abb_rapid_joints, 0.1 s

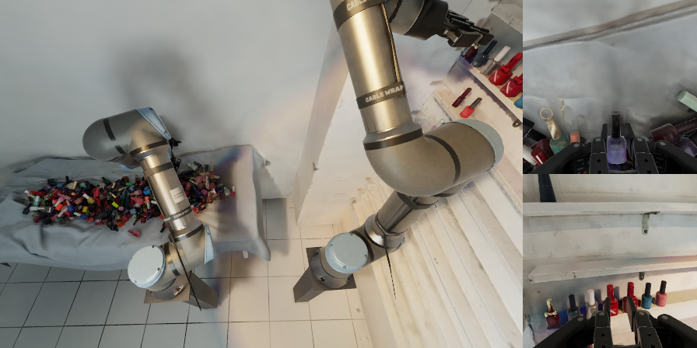R joints -70 -95 -46 -202 36 166, 326 -562 898, -25 -95 -18, -97 26 0, 24. L joints -67 -140 -97 -35 91 33, 635 441 48, -3 0 -100, -17 -99 0, 26. Camera -188 -29 1145, 57 -4 -82, -6 -100 0
T_ROB_R: MoveAbsJ [-69.9,-94.9,-46.3,-201.5,36.4,165.8], vmax, fine, tool0;
T_ROB_R: g_MoveTo 23.8;
T_ROB_L: MoveAbsJ [-67.0,-139.8,-96.7,-35.0,90.8,32.7], vmax, fine, tool0;
T_ROB_L: g_MoveTo 25.8;

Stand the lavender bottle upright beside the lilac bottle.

T_ROB_R: g_MoveTo 23.6;
T_ROB_L: MoveAbsJ [-67.0,-141.2,-96.4,-33.9,90.7,32.6], vmax, fine, tool0;
